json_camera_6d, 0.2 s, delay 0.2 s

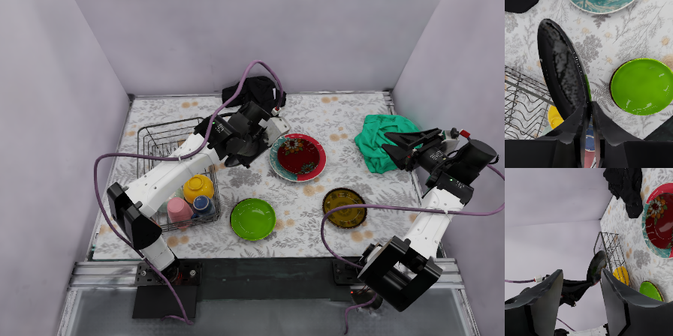R 369 -75 790, -45 -66 60, 15 61 78, 42. L -4 -33 845, 34 4 94, 57 78 -24, 5. Camera 960, -3 -51 -86
{"right": {"position": [0.369, -0.075, 0.790], "rotation": [0.881, -0.442, 0.170, 0.155, 0.608, 0.779], "gripper": 0.042}, "left": {"position": [-0.004, -0.033, 0.845], "rotation": [0.747, -0.619, -0.242, 0.571, 0.784, -0.243], "gripper": 0.005}}

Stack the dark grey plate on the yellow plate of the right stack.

{"right": {"position": [0.369, -0.075, 0.790], "rotation": [0.881, -0.443, 0.168, 0.157, 0.606, 0.780], "gripper": 0.042}, "left": {"position": [0.040, -0.016, 0.846], "rotation": [0.834, -0.396, -0.385, 0.387, 0.916, -0.103], "gripper": 0.000}}
